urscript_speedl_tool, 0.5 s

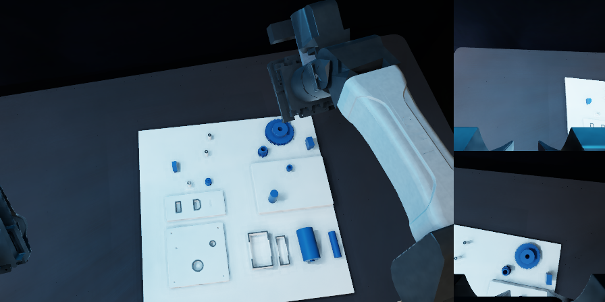R 130 620 363, -13 89 44, 95 -1 30, 46. L -287 518 126, -19 63 75, 97 1 23, 31. Camera 769, 0 91 42, 100 0 0

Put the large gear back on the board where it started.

speedl(in_tool([-0.003, 0.001, 0.001, 0.00, -0.01, 0.01]), a=5) # right
rq_move(97) # right
speedl(in_tool([0.000, 0.000, 0.000, 0.00, 0.00, 0.00]), a=5) # left
rq_move(147) # left
